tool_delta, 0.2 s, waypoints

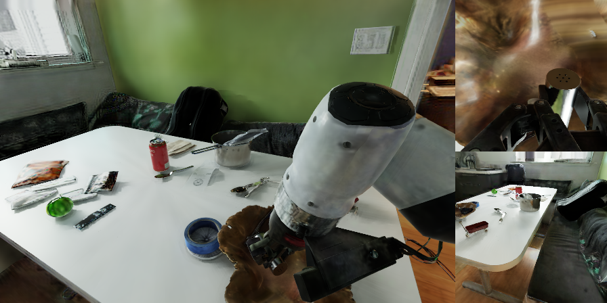R 79 373 294, -13 95 28, -94 -3 -35, 33. Camera 439, -1 43 90, 100 3 0

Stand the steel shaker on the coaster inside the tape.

R481501450495527511467
